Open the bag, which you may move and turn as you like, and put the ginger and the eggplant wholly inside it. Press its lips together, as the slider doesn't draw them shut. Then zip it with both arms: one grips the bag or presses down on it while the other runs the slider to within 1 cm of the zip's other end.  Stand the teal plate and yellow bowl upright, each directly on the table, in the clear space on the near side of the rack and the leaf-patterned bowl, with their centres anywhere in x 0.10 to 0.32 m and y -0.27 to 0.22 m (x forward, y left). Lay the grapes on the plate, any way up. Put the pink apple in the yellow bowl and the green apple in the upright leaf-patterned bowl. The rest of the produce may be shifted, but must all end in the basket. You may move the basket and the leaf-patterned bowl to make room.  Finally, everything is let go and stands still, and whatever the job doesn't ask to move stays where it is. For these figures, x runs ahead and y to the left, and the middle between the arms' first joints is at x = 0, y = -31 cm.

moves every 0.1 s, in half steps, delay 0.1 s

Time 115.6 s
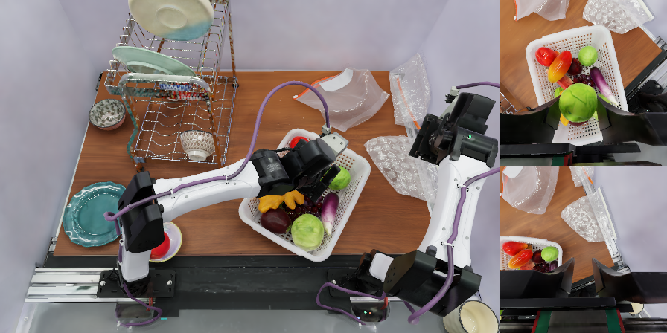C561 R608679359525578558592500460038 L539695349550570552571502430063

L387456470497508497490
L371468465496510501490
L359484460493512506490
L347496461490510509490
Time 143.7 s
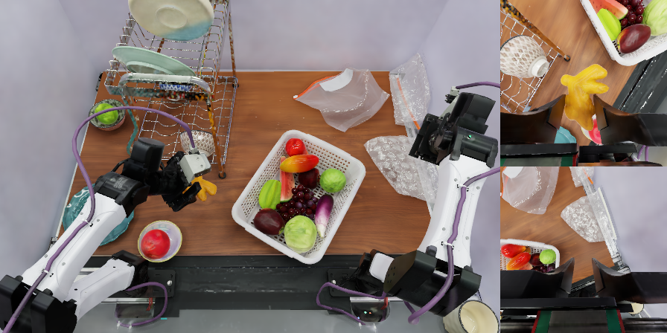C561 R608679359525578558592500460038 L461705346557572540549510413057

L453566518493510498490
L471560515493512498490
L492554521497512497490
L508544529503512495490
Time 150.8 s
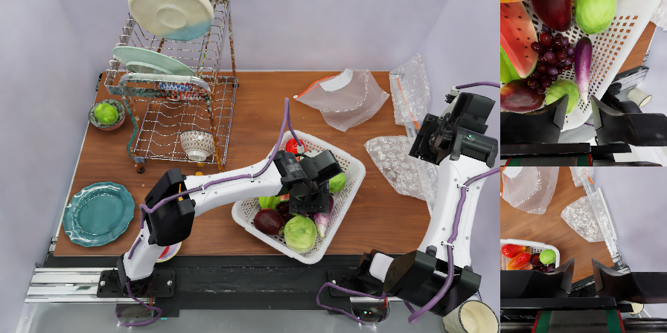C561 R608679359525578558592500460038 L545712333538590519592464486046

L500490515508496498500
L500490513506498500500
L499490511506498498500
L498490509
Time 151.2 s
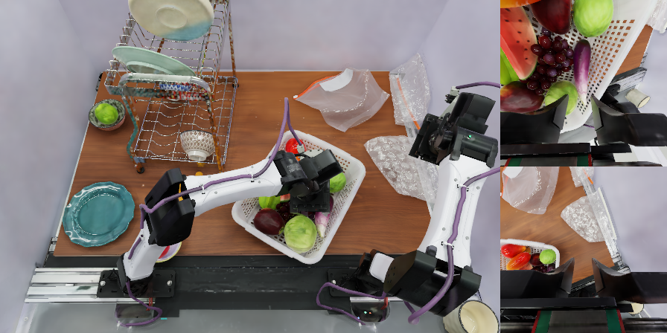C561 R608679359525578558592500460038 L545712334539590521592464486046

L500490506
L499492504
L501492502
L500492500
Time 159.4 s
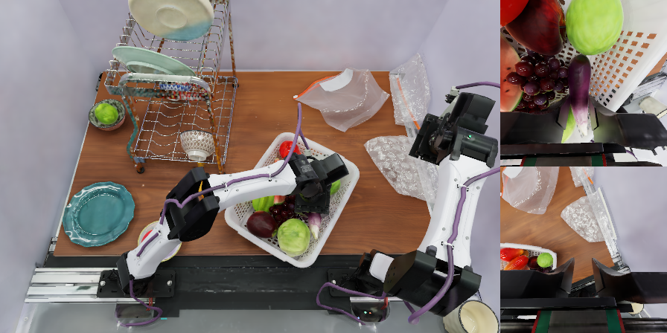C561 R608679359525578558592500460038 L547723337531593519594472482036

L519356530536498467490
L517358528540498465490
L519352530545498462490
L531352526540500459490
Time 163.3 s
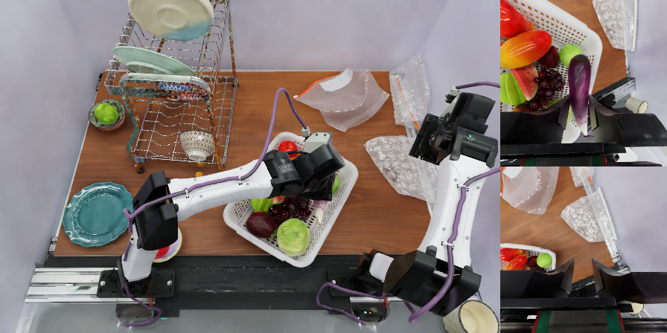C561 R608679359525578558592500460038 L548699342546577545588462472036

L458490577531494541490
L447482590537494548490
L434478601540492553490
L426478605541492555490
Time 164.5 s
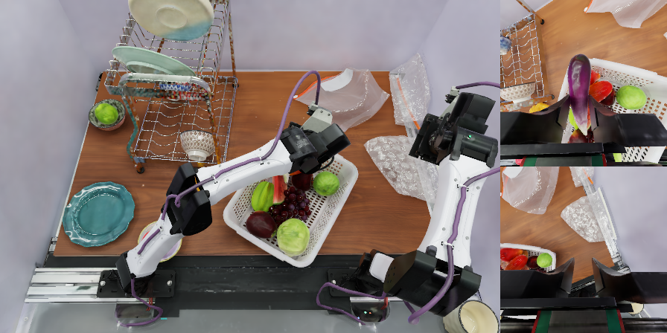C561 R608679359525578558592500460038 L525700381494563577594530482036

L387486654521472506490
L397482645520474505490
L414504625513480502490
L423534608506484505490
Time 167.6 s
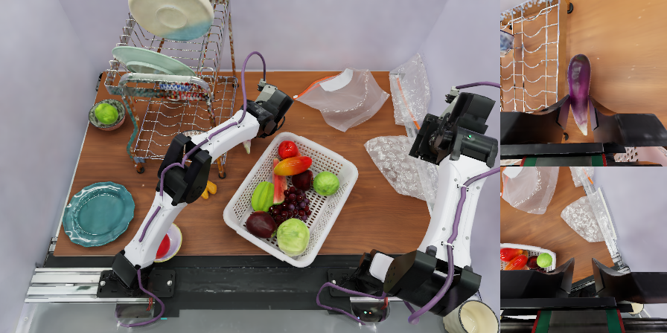C561 R608679359525578558592500460038 L499726413477568569594535497036

L502540499
L502540499
L504538501
L502536499
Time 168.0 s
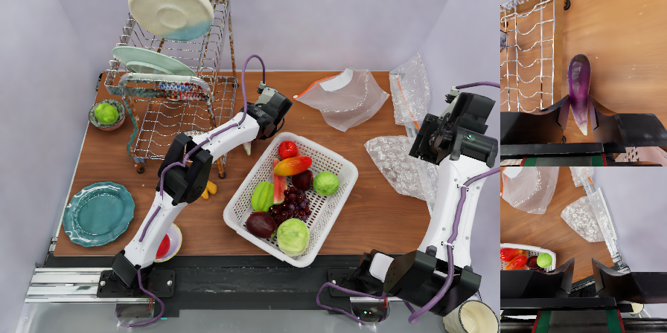C561 R608679359525578558592500460038 L499729413478568569594534497036

L502534499
L501534498
L502528499
L501526498
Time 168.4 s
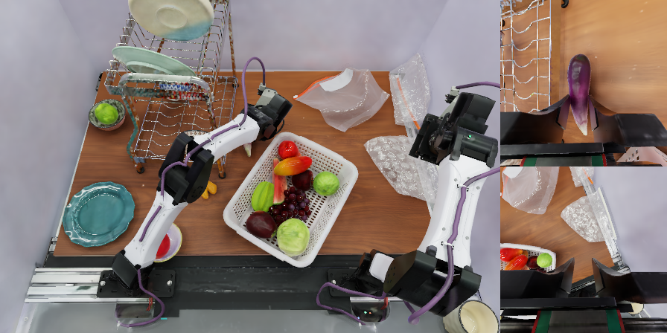C561 R608679359525578558592500460038 L499731413478568570594533497036

L499524498498496499514
L499524496498496499514
L499524496498496499514
L499524496
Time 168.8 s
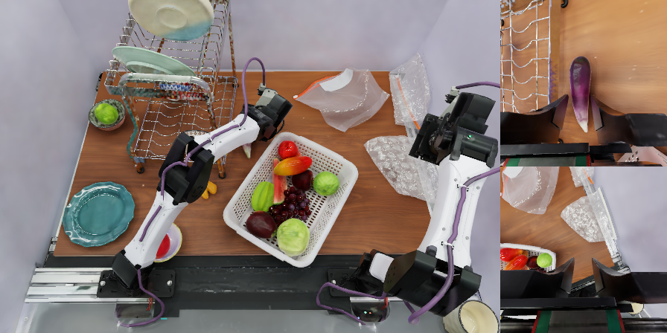C561 R608679359525578558592500460038 L499731413478568570594533497048

L499522496
L499518496
L499510498
hold
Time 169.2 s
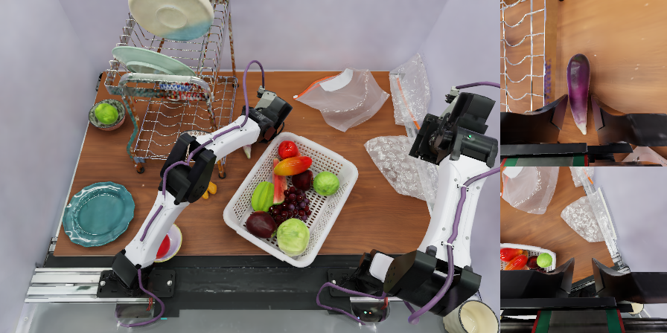C561 R608679359525578558592500460038 L499734413477569569594533499049

hold
L500496500
hold
hold
hold
L500496500
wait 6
L500468500504500501500
L499440502509500502500
L501414504513500500500
L502386508516500499500
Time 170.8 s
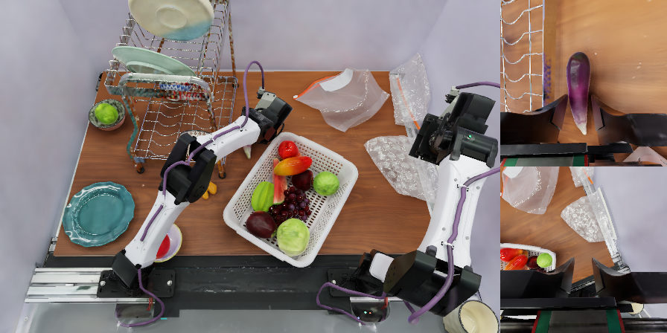C561 R608679359525578558592500460038 L499735412476570568594533498049

L510348505525500499500
L516318506530500497500
L520302496535500498500
L525302486535500500500
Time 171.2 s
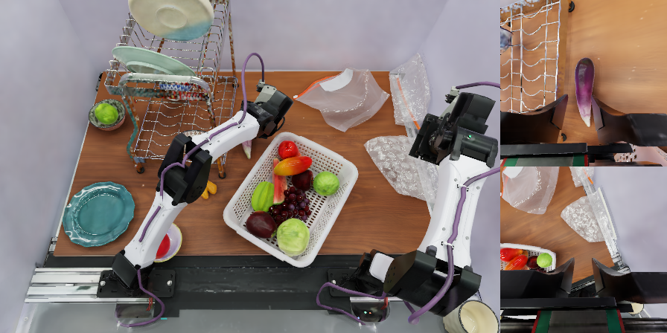C561 R608679359525578558592500460038 L499724413476567571594533500049

L527340471527508498500
L525376464518512497500
L523410456507518496500
L525432449503522495500
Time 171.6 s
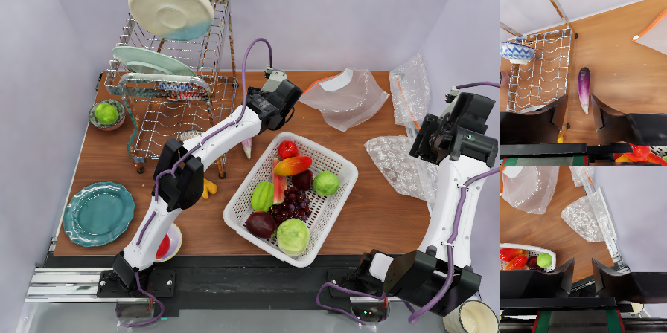C561 R608679359525578558592500460038 L504705410481560578595530500049

L542448429495534489505
L560454412491544482505
L579450400488552474506
L587442398489556470500
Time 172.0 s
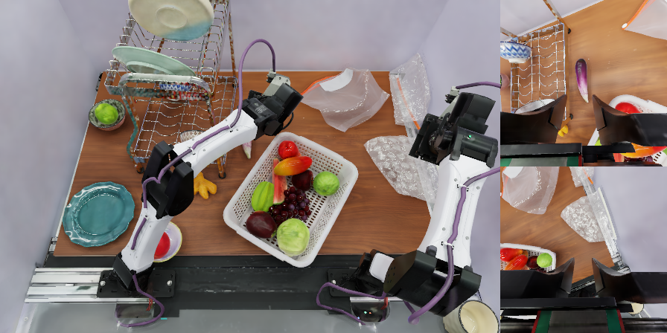C561 R608679359525578558592500460038 L507702400492565576595528486053

L580442395485556471500
L572450391483554476500
L561460382476552488500
L552470370470552498500
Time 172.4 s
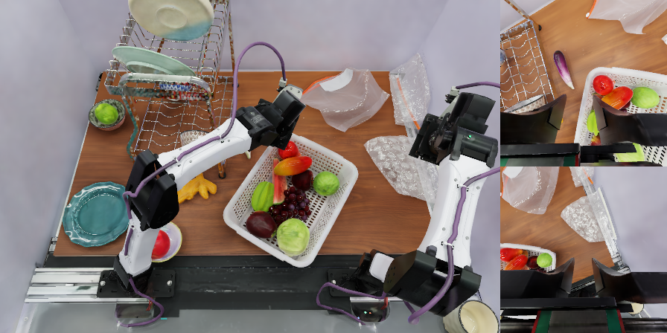C561 R608679359525578558592500460038 L517696383519572567590513459055

L538478358467552508500
L528474354465552510500
L522466354465550510500
L518462355465550508500
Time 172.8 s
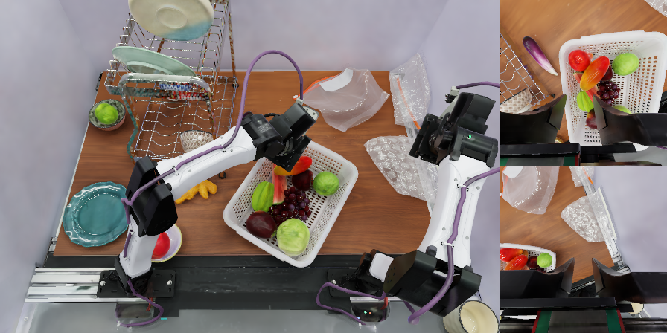C561 R608679359525578558592500460038 L522699366526583549580510441055

L517478366464546513500
L515500375463542517500
L515528408466532520500
L514560435468526526500
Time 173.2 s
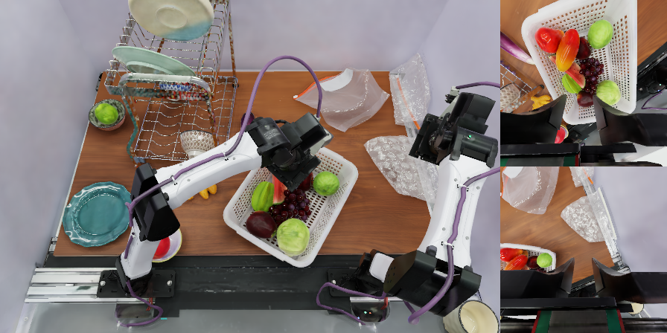C561 R608679359525578558592500460038 L525695347529591528565503424055

L511576459474518526500
L511572472480514523500
L508540479487512512500
L511510486493510504500
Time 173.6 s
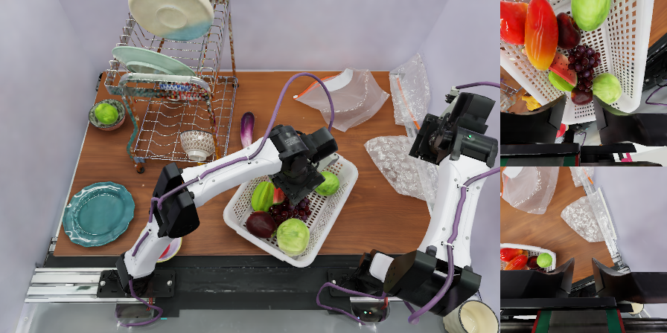C561 R608679359525578558592500460038 L526707343518597517561502421055

L511492488498508499500
L510486491499506496500
L507494490498506499500
L507494490498506499500
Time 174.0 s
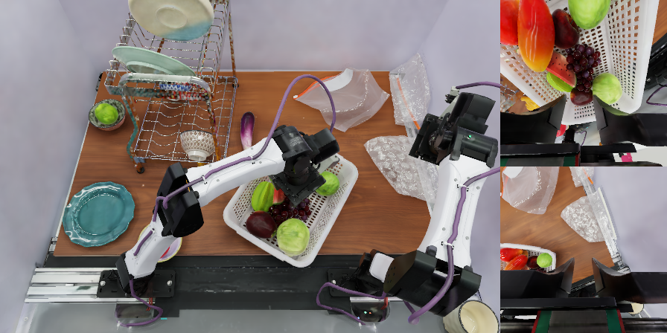C561 R608679359525578558592500460038 L526708343517597515561502420055

L508494491498506499500
L508496493
L505502494
L501506496
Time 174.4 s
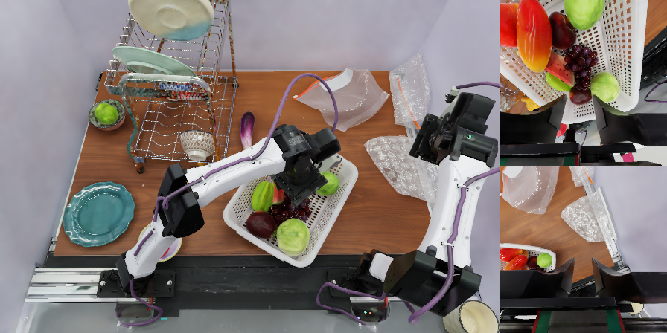C561 R608679359525578558592500460038 L527707342519597514559500419055

L498506499
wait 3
L507518496506490507500
L518534491513482515500
L522550489516474520500
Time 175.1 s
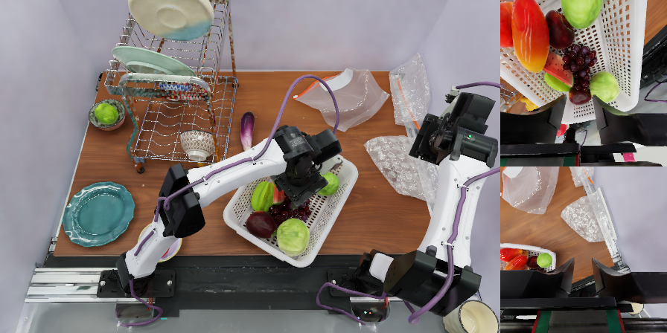C561 R608679359525578558592500460038 L528708341517598514559502419055

L523556493521468523500
L509550508521466521500
L497538524524466518500
L490532530520470513500
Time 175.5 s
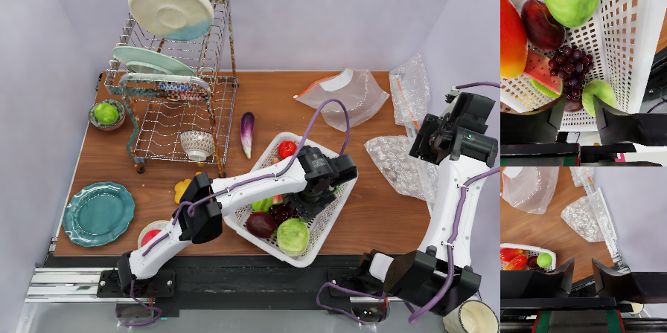C561 R608679359525578558592500460038 L533717337506598520564512424055

L485538525516476512500
L485530521511482509500
L487534518509488508500
L489536518508490506500
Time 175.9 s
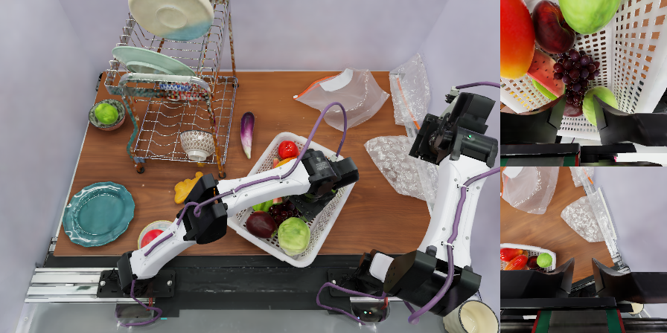C561 R608679359525578558592500460038 L532721339501597526569518430055

L490536515506492507500
L489528514506492505500
L487524514504492505500
L487528514504492505500
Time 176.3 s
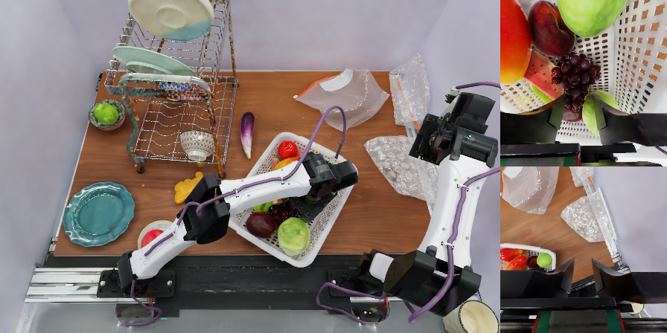C561 R608679359525578558592500460038 L533724340501596527570519431055

L487528514504492505500
L485526513504492505500
L485524513504492505500
L484522511502492506500
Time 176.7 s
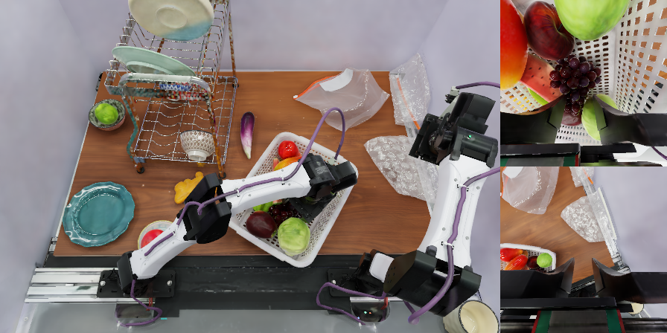C561 R608679359525578558592500460038 L533726341501596527570519431055

L484518511502494508500
L484514509502494508500
L484514509502494508500
L484514509502494508500
L484514509502494508500
L484512509502494506500
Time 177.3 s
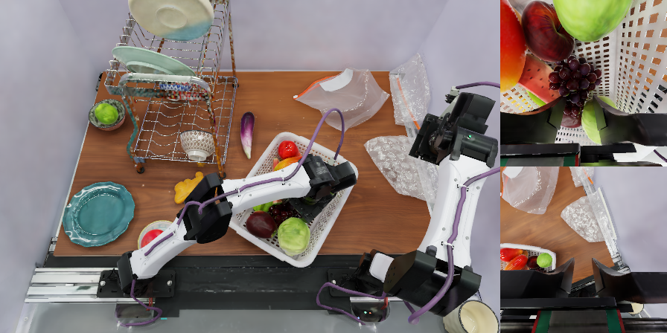C561 R608679359525578558592500460038 L533727341501596527570519431055

L485510506502494506500
L487508504502496506500
L490504503
L492502502
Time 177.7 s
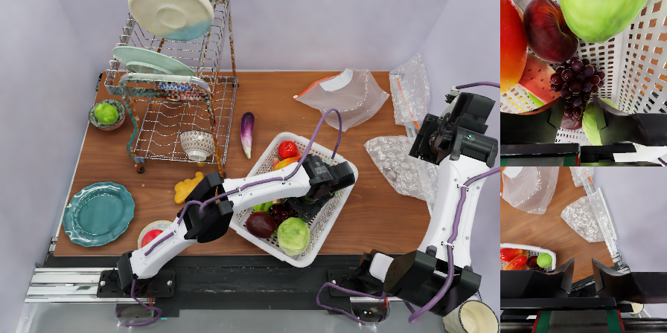C561 R608679359525578558592500460038 L532728342499596528572520433055

L496500501
hold
hold
hold
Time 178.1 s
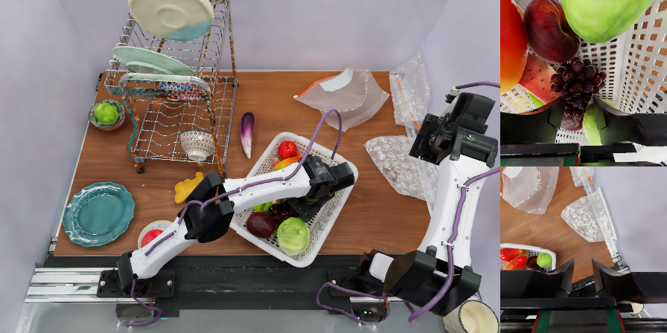C561 R608679359525578558592500460038 L532729342498596528572521434055

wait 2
L500498500500500500460
L500498500500500500460
L500498500499500498460
L504496501501502498465
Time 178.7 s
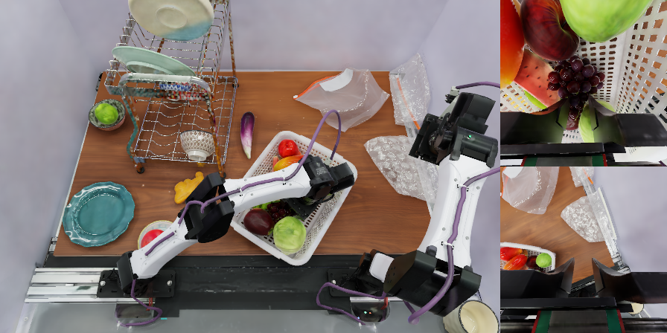C561 R608679359525578558592500460038 L531729342497596529572522434036

L504496501501502498464
L504496501499502498464
L504496501
L502496501
L506486500
L508476500
L510466499
L512456499
